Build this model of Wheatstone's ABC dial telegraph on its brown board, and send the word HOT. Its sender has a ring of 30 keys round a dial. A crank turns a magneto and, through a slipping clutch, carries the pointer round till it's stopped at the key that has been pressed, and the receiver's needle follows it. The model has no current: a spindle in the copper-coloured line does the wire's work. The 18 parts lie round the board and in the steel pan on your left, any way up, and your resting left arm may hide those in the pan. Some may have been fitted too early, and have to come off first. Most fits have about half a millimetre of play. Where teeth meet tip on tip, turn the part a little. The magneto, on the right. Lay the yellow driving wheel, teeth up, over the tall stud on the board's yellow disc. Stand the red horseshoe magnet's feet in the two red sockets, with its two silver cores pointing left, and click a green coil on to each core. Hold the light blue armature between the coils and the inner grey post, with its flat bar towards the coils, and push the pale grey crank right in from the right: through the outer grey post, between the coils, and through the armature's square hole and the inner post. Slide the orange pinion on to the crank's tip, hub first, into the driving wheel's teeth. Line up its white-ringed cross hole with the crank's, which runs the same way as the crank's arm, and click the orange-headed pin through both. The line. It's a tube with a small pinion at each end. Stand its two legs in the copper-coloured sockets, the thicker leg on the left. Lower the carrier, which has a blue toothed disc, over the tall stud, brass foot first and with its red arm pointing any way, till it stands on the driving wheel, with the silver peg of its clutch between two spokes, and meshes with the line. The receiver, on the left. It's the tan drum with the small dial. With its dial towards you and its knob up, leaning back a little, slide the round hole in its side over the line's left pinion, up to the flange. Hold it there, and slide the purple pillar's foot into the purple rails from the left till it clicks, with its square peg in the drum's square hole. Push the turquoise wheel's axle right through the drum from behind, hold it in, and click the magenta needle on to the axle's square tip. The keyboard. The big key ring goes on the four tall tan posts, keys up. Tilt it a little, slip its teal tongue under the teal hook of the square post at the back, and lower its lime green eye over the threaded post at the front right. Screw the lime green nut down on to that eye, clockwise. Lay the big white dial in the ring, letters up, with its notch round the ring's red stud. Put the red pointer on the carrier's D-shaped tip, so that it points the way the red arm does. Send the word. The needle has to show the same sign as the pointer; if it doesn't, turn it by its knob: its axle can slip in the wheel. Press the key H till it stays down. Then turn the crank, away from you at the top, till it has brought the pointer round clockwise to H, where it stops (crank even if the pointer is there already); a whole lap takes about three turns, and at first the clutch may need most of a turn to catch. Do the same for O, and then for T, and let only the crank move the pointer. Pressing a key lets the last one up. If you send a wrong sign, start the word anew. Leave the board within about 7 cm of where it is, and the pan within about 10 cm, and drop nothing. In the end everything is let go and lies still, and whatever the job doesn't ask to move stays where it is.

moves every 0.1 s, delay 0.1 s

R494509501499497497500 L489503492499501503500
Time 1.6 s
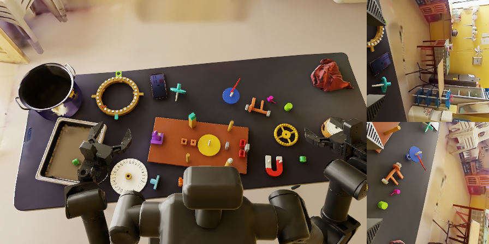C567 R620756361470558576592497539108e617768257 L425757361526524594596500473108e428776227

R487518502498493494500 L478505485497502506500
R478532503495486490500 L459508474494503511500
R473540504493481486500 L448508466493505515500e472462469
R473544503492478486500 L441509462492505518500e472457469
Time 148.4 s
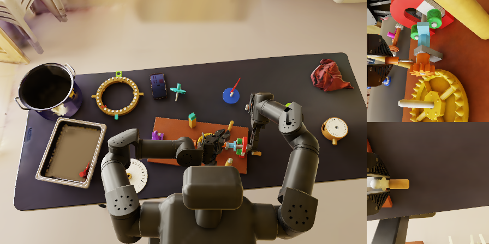C567 R574827352493573432490432427024e591727334 L541813370546564562412526539012e431754324

L500501500
L501501499
L500502498
L500503496
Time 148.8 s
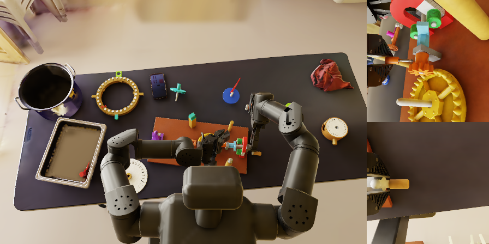C567 R574827352493573432490432427024e591727334 L541814370546564561412527538012e430755323

L500505495
L500504497
L500502499
L500502499
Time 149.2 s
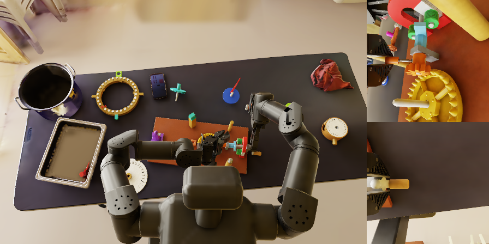C567 R574827352493573432490432427024e591727334 L541815369546564561412528538012e430755323

L500502499
L500501498
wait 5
L500498502
L501495505
L502498506492502503490
L502501508483503506490
L502495512491502503490
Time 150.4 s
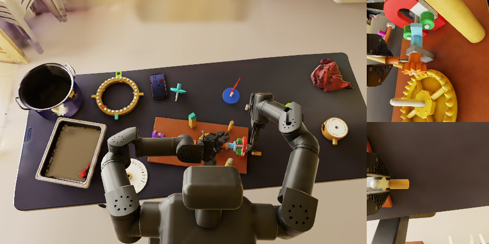C567 R574827352493573432490432427024e591727334 L541817368545573552412529537012e431753325

L502491512
L500496505
L500497505
L500497505
L500497504
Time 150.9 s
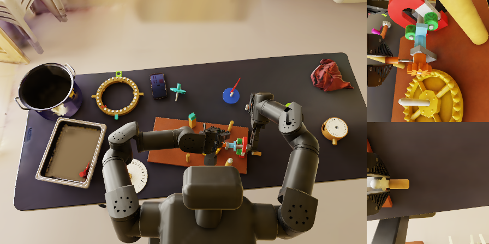C567 R574827352493573432490432427024e591727334 L541815370545575548412529537012e433750327

L500498503
L500499502
hold
hold
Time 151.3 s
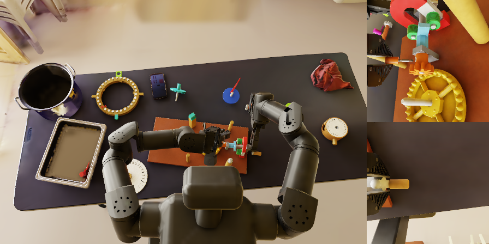C567 R574827352493573432490432427024e591727334 L541815371545575549412529537012e433750327

hold
L500499501504498499490
L501499502507497497490
L501503496507498497490
L501504496507498497490
L501504495503499499490
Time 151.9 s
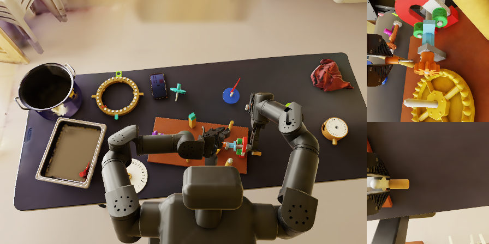C567 R574827352493573432490432427024e591727334 L542813373546567558411529536012e432752326

L500504495
L500502496
L500503496
L500504494
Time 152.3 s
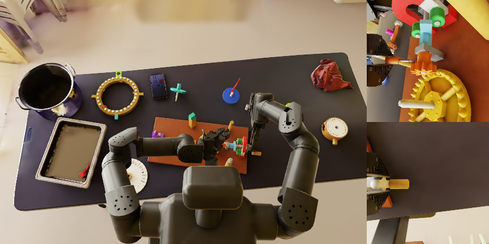C567 R574827352493573432490432427024e591727334 L542814373545566560411528536012e432754324

L500505494
L500504495
L500503497
L500502498
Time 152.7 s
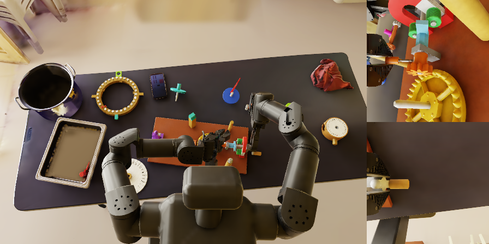C567 R574827352493573432490432427024e591727334 L542815371546566560411528536012e432754324

L500502498
L500502498
L500502498
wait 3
L500497502
L501494505
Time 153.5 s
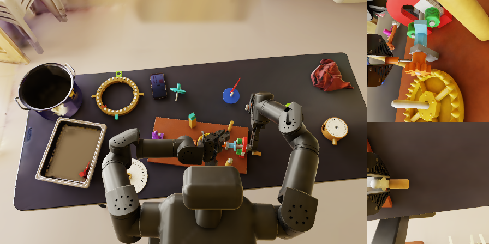C567 R574827352493573432490432427024e591727334 L542816371545566559411528536012e432754324

L501494504497502502490
L501496501494504504490
L501495503497502503490
L501496504
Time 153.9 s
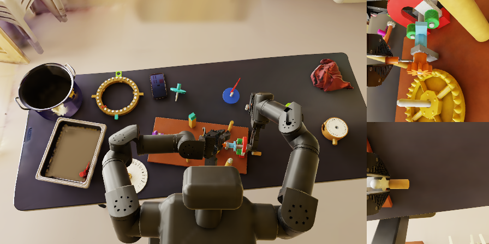C567 R574827352493573432490432427024e591727334 L542815371545571554411527537012e433752326

hold
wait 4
L501501500499500501490
hold
L500500500
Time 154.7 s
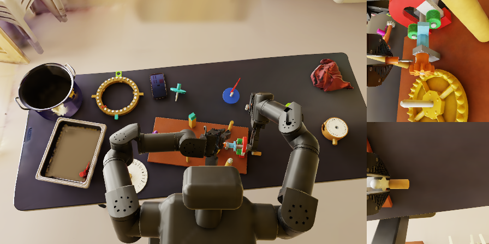C567 R574827352493573432490432427024e591727334 L542815371544572554411527537012e434751327

L499501499
L499503498
L499505496
L500506495
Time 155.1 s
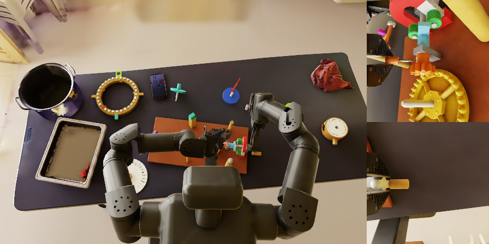C567 R574827352493573432490432427024e591727334 L542815371544572554411526537012e434751327

L500504496
L500502498
L500501498
L500501498
L500502499
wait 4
L500501498
L500502498498500500490
L500503497
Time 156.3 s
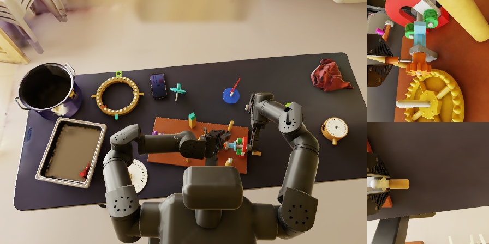C567 R574827352493573432490432427024e591727334 L542816371544572554411527537012e434752326

L500503496
L500504495
L500506493
L499508491
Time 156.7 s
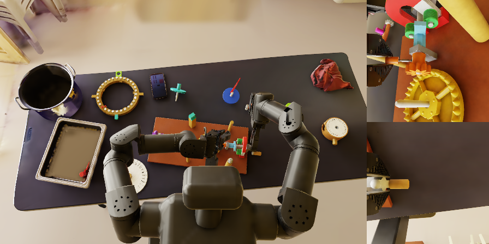C567 R574827352493573432490432427024e591727334 L542816371543572554411527536012e434752326

L499510489
L499512486
L498513484
L499511485
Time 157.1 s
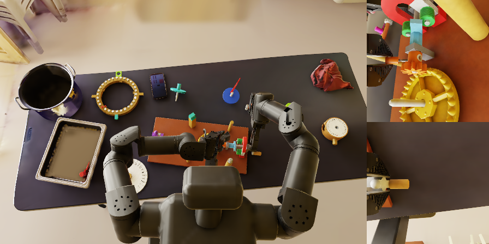C567 R574827352493573432490432427024e591727334 L541819369543572554410527536012e433753325

L501506489
L502504490498502500490
L502505490498502501490
L502503491
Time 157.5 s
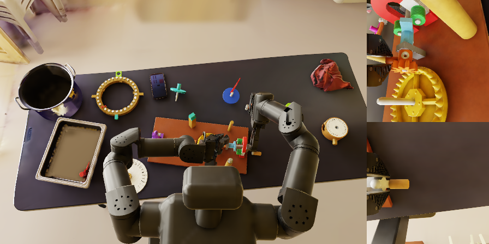C567 R574827352493573432490432427024e591727334 L541821367543573553410526536012e433754324

L502502492
L502502492
L502502492
L502502492
L502502492
L502502492
L502502492
L502502492
R499500500 L502502492
R500500500500500500514 L502502492
R499500500500500500511 L502502492
R500500500500500500509 L502502492
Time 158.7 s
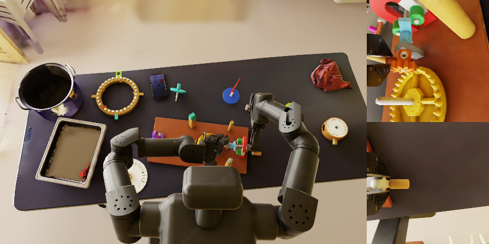C567 R574827352492573432490432427028e591727334 L541821367543573553410526536012e433754325

R502500500 L502502492
R502500500 L502502492
R502500500 L502502492
R502501500 L502502492
R503492507 L502502492
R503483515 L502502492
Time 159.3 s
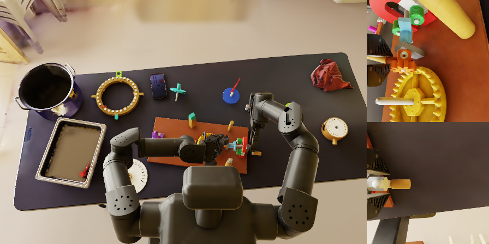C567 R574827353492573432490432428033e590727335 L541821367543573553410526536012e433754325

R502481519e486490506 L502502492
R502483518e480487509 L502502492
R505490511 L502502492
R505496505 L502502492
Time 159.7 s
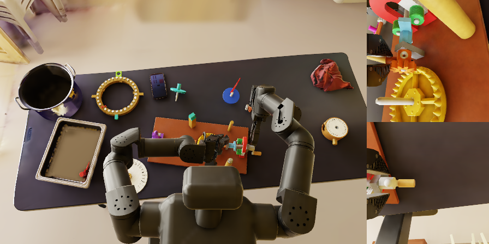C567 R574820359491573432490432428033e585724336 L541821367542573553410526536012e433754325

L502502492
L502502492
L502502492
L502502492
L502502492
L502502492
L502502492
R500505496 L501501496
R499509492 L500500501500500500490
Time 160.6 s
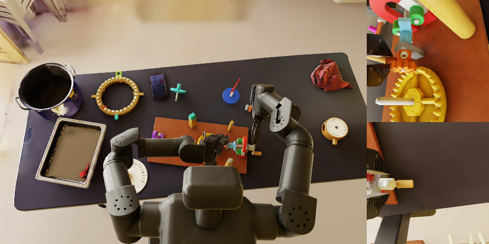C567 R575820359492573432490432427033e584723337 L541821367543573553410526536012e433754325

R499513487 L500496504
R500515485 L501492507
R500514486 L501484514
R500513487 L501477520
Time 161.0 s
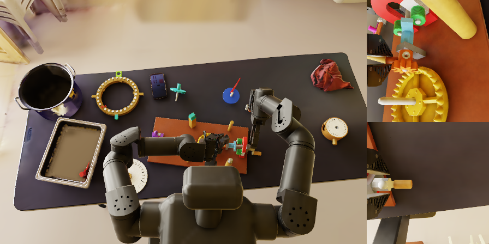C567 R574825355493574433490432427033e586724336 L541820368543574552410526536012e433753325

R500507492 L501476520
R501503496e497497501 L501479518
R501501499500500500466e496497502 L500488511
R503500501501499499466 L500494506
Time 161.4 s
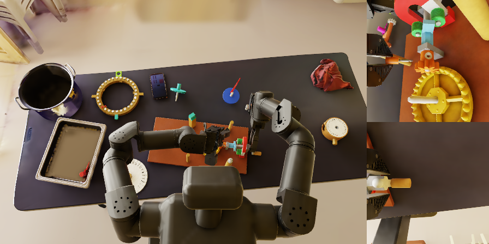C567 R574827352492573432490432428029e586724336 L541813374543574552410526536012e434749328

R501500501501500500476 L500498502
R501500500500500500477 L500498502
R501500500500500500477 L500498502
L500498502
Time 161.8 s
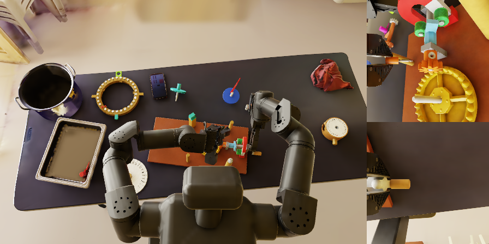C567 R574827352493573432490432427024e586723336 L541812374543573553410526536012e434749328

L500498502
L500499501
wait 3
R499500501507500499490 L499497499501507504490
R499500501515500498490 L499494498502514508490
R500500502523500497490 L499491499504520511490
